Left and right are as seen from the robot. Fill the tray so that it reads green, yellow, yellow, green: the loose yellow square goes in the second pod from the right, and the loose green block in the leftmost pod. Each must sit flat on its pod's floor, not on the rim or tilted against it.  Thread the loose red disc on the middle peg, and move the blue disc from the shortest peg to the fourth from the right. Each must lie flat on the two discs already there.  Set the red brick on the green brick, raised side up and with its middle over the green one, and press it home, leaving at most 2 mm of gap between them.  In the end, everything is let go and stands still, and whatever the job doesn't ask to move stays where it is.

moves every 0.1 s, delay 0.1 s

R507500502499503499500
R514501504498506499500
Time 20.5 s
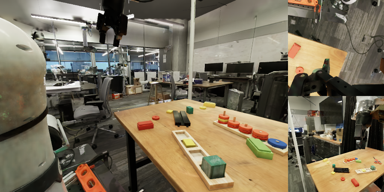C513 R465479373474596512426472561081e413425268

R526502508496510498500
R538502511496512497500
R548504514495511497500
R552505516495510497500
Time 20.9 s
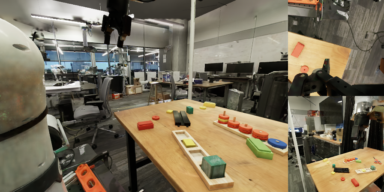C513 R473480375476596512432475569081e416422273

R554506517495510497500
R554508517496509497500
R554509516496509497500
R554510515496509497500
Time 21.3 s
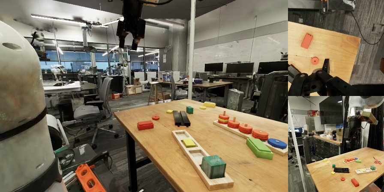C513 R487484379479597510437479574081e422419282

R554511515496509497500
R553512515496509497500
R553512515496509497500
R553514515497509497500
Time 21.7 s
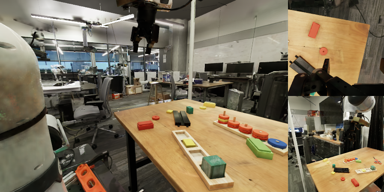C513 R499488383482598509441482579081e429416289

R553515515497509497500
R552516515497509497500
R551517515496509497500
R551519515496509497500
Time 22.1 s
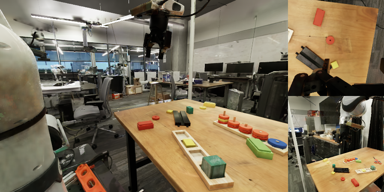C513 R513493387484598509447484584081e437415297

R551520515496509497500
R551521514496509497500
R550522513497509496500
R550523513497509496500
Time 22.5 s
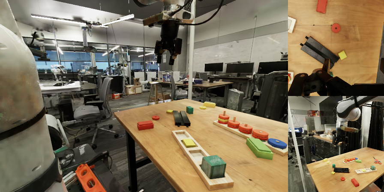C513 R527501391488599507454488588081e447416306

R548525513497509496500
R547527513496509496500
R547528513496508496500
R545530512497508496500
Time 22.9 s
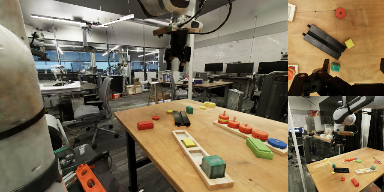C513 R537508394491599505460491591081e454418312

R544532512497508496500
R543534510497509496500
R539536510497509496500
R536538509497509496500
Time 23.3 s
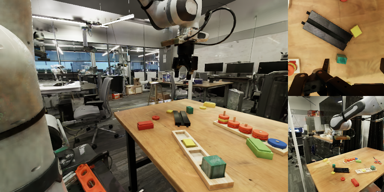C513 R549520397494600504467495594081e463422320

R533537508497508496500
R526528506497506497500
R520524504498505497500
R516521503498505496500
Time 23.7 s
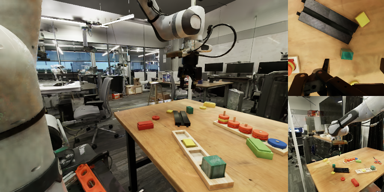C513 R554529399495600502472497596081e468426324

R513519501498505496500
R511517500498505497500
R509515500498504497500
R508513500498503497500
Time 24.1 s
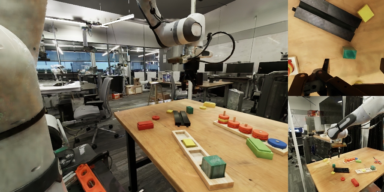C513 R556534399497600501475498597081e471427326

R507511500499503497500
R507510500499503497500
R506510499499503497500
R506510499498503497500
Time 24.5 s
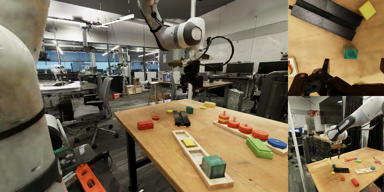C513 R557537400497600501477498597081e472429327

R505507498498502497500
R504505498498502498500
R503502498
R504501498
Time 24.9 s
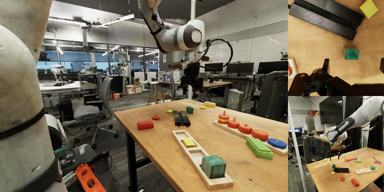C513 R558539400498600501477499597081e473429328

R504501498
R504501498
R503501499
hold
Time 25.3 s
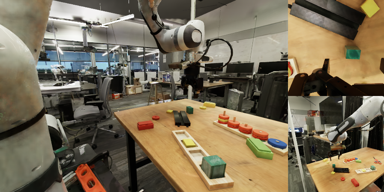C513 R558539399499600500479500598081e473429328

hold
hold
hold
hold
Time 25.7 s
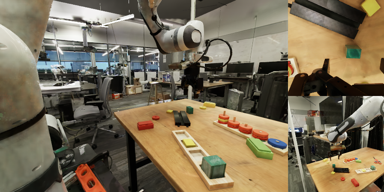C513 R559539399499600499479500598081e473429328

hold
R502510505500501500475
R505520511500503500475
R505519511500503500478
R505523509500503500488
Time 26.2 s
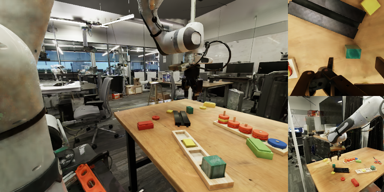C513 R559543401500600499481500598059e474431330

R504522506500503500500
R504521504500503500500
R503515503
R502512503
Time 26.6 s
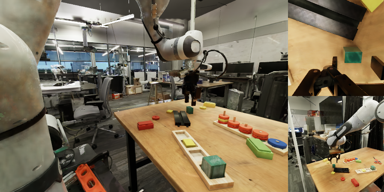C513 R560550402500600499483501599056e476433332

R501510502
R501509502
R501507502
R501507501
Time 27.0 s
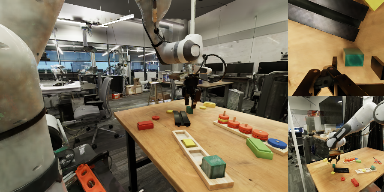C513 R560553402500600499484501599056e477434333

R501508501
R500506501
R500506501
R500505501
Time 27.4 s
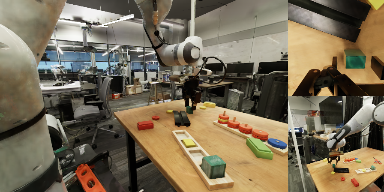C513 R560555402500600499484501599056e478435334

R500503501
hold
hold
hold
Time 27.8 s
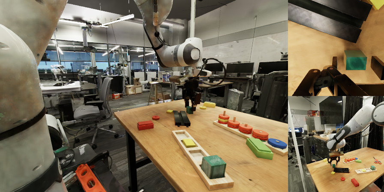C513 R560555402500600499484501599056e478436334

hold
R499500501501501500460
R499500501501501500460
R499500501501501500460
R498500500500500501460
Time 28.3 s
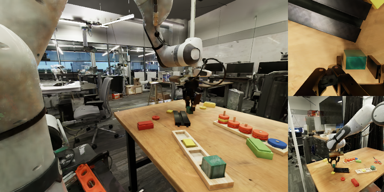C513 R560555403501600499484501599033e478436334

R498500500500500501465
R498500500500500501468
R498500500500500501468
R498500500500500501468
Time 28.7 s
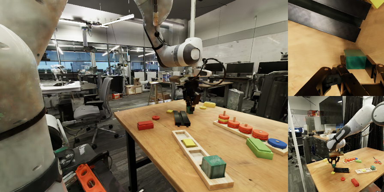C513 R560555403500600499484501599032e478436334

hold
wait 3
R498496500
R498491500
R497483496
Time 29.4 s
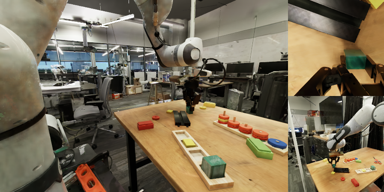C513 R560555403500600500485500599032e478435334

R497475492
R492470480500501500490
R487468468
R484473467
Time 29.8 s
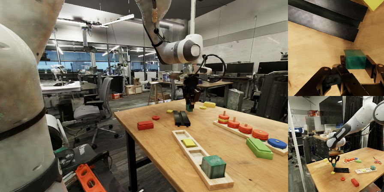C513 R559550401500600499485501599032e476433332

R479478460
R475482455
R473484450
R479487459
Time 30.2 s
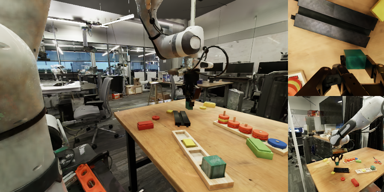C513 R553545389498600498487502599032e469427325

R480488459502499498490
R480489458502499497490
R478490453502499497490
R483491462502499497490
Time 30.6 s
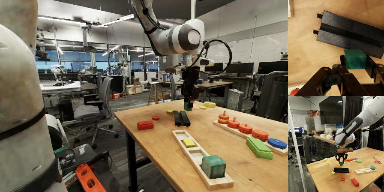C513 R549544380497600498488501599032e464422319

R482491460501498497490
R481492458501498497490
R480493453501498496490
R485493461501498496490
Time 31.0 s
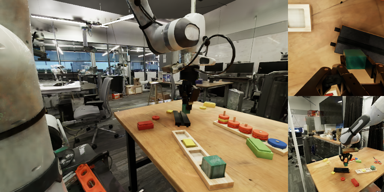C513 R543543370496600499489501599032e458419313

R485494459501498496490
R484494457501498496490
R483495454500497495490
R486495461500497495490
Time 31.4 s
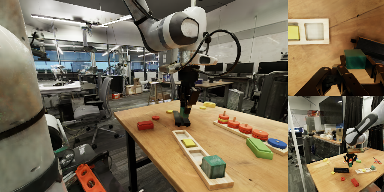C513 R537543358496600500490500600032e452417306

R488496465500497495490
R490498470500497495490
R492499472500497495490
R494499474500497495490
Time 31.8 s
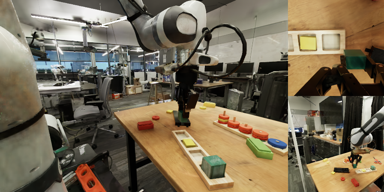C513 R533544351496600500490500600032e448416301

R496499477500498495490
R498498480500498495490
R499497482500497495490
R500497483500497495490
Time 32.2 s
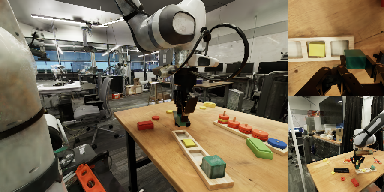C513 R531545348496600500491500600032e445415299

R500497483500497495490
R501497483500497495490
R502496486500497496490
R503495489500497496490
